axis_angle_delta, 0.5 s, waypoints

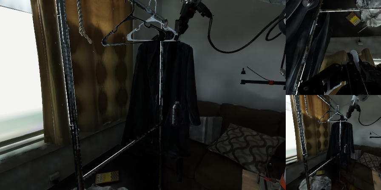R 527 -175 1006, 42 -2 -91, 1 100 -2, 6. Camera 185 595 838, 59 -78 -19, -80 -60 -1

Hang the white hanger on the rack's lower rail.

position: -3.7 0.4 0.7; rotation: 0.78 0.32 0.54 1.7; gripper: 0.0
